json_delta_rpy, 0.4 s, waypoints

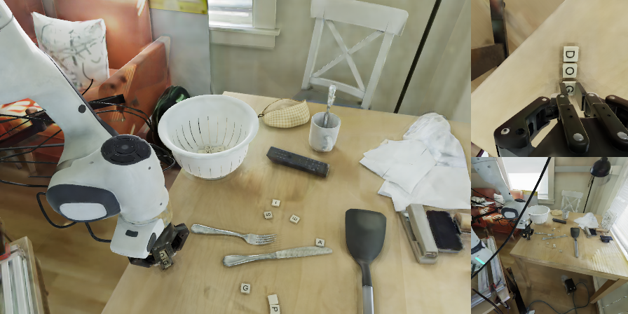R 359 30 17, 0 0 -100, 100 3 0, 17. Camera 318 -369 680, 36 63 -69, 85 -53 -3

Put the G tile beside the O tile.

{"arm": {"position": {"x": -1.1, "y": 4.3, "z": -2.0}, "rotation": {"roll": 0.1, "pitch": 0.4, "yaw": -1.5}, "grip": 0.00}}
